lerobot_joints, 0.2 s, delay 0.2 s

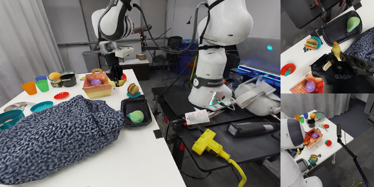R joints -14 8 -9 -139 4 138 6, 415 -171 141, -13 8 -99, 53 85 0, 27. Camera 412 474 418, -16 -86 -48, -98 20 -3
{"j1.pos": -14.2, "j2.pos": 8.3, "j3.pos": -8.5, "j4.pos": -139.0, "j5.pos": 4.3, "j6.pos": 138.5, "j7.pos": 5.6, "grip.pos": 30}

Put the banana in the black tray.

{"j1.pos": -12.4, "j2.pos": 1.0, "j3.pos": -6.1, "j4.pos": -148.9, "j5.pos": -1.2, "j6.pos": 141.9, "j7.pos": -7.1, "grip.pos": 0}
